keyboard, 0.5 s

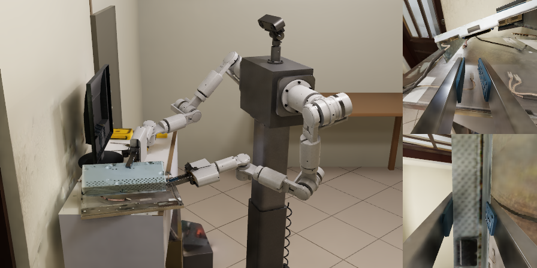R -281 754 1670, -16 24 -96, -6 97 25, 30. L -124 802 1641, -93 17 -34, -34 3 94, 17. Base. Camera 849, 0 34 94, 100 0 0

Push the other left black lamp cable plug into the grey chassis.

R> a1 w1 x30 L> a3 f9 s1 i2 q1
